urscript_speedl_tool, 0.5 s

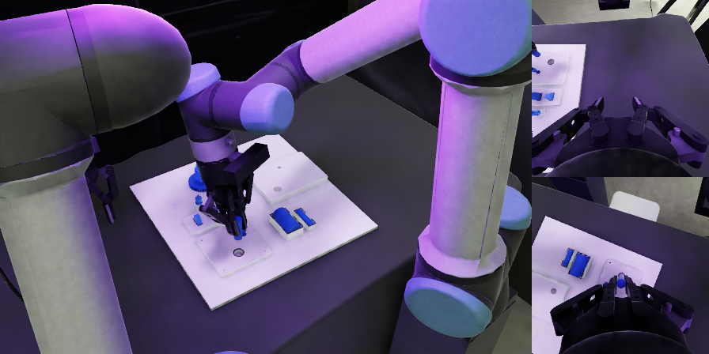R -55 745 736, 20 97 -15, -58 -1 -82, 15. L -321 743 735, 26 88 -40, -85 0 -53, 57. Camera 835, 0 65 76, 100 0 0

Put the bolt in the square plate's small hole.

speedl(in_tool([-0.001, 0.000, 0.008, 0.00, 0.00, 0.00]), a=5) # right
rq_move(255) # right
speedl(in_tool([0.000, 0.000, 0.000, 0.00, 0.00, 0.00]), a=5) # left
rq_move(82) # left
